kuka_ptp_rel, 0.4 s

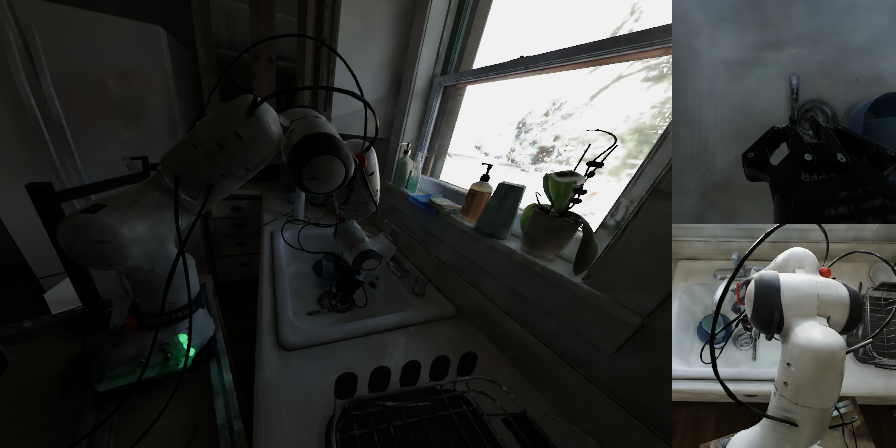R joints -30 49 23 -113 -8 135 13, 481 -3 -135, -35 27 -90, 31 94 17, 34. Camera 61 -490 498, 56 72 -42, 82 -57 11

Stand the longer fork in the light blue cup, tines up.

PTP_REL {A1 1.84, A2 4.43, A3 -1.37, A4 3.37, A5 -0.71, A6 1.49, A7 0.91}
GRIP(33.9)
